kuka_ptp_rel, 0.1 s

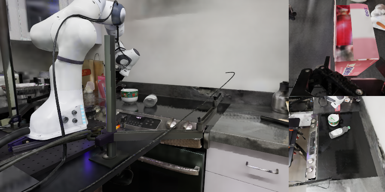R joints 11 49 13 -85 52 137 69, 669 386 105, -1 71 -71, 100 0 0, 88. Camera -444 -625 295, 83 52 -19, 53 -85 0

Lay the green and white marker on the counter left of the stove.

PTP_REL {A1 -0.62, A2 -1.45, A3 0.09, A4 -1.71, A5 0.29, A6 -0.16, A7 -0.56}
